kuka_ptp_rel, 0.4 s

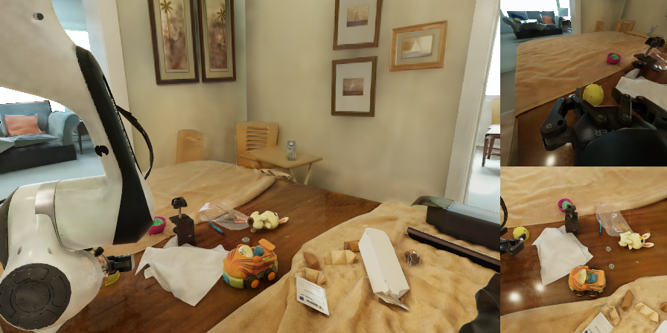R joints -24 13 26 -164 115 124 2, 346 197 45, 38 81 -45, 91 -42 1, 77. Camera 203 -447 417, 63 73 -27, 75 -66 -1

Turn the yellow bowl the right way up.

PTP_REL {A1 0.65, A2 2.67, A3 -0.02, A4 1.61, A5 0.94, A6 0.77, A7 -1.28}
GRIP(75.7)
